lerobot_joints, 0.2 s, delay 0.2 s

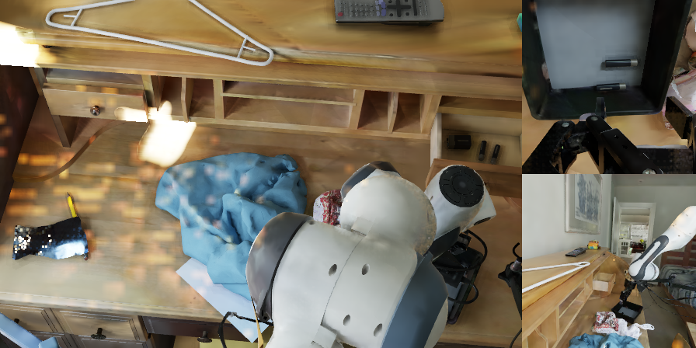R joints -2 14 -12 -135 27 162 -25, 551 -153 105, 25 1 -97, 21 98 7, 57. Camera -188 -26 1352, 54 14 -83, 26 -97 0
{"j1.pos": -2.2, "j2.pos": 14.0, "j3.pos": -12.2, "j4.pos": -134.7, "j5.pos": 26.6, "j6.pos": 162.3, "j7.pos": -24.5, "grip.pos": 69}

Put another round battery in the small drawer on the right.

{"j1.pos": -2.2, "j2.pos": 20.9, "j3.pos": -12.2, "j4.pos": -130.6, "j5.pos": 26.6, "j6.pos": 165.6, "j7.pos": -23.7, "grip.pos": 68}
